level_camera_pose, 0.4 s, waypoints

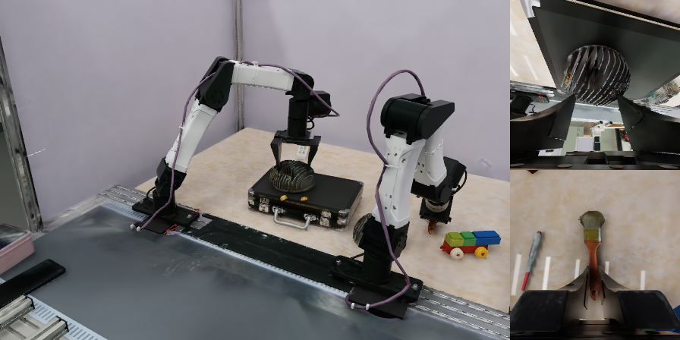R 504 651 1071, 35 59 73, 90 0 -44, 18. L 115 543 1197, -1 100 -2, 97 0 -23, 84. Camera 670, 0 42 91, 100 0 0
R626663518535559573590500456018 L529636549499600498597500477084

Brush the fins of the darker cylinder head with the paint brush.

R625648518525559577596496472000 L529624551516599500594484471083
